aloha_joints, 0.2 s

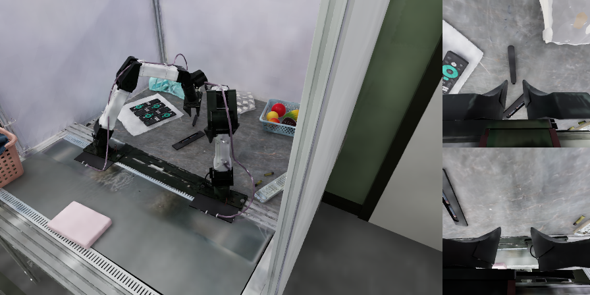R joints 29 81 58 -59 6 38, 204 -191 93, 17 -3 -99, -17 -99 0, 69. L joints -36 126 104 -51 -17 -51, 403 48 62, 41 6 -91, 30 -95 7, 38. Camera -712 -644 902, 70 33 -64, 43 -90 0
[-0.627, 2.195, 1.822, -0.884, -0.297, -0.886, 0.43, 0.506, 1.413, 1.014, -1.032, 0.096, 0.655, 0.78]

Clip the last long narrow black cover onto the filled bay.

[-0.598, 2.289, 1.984, -1.048, -0.248, -0.905, 0.43, 0.506, 1.413, 1.014, -1.033, 0.096, 0.655, 0.79]
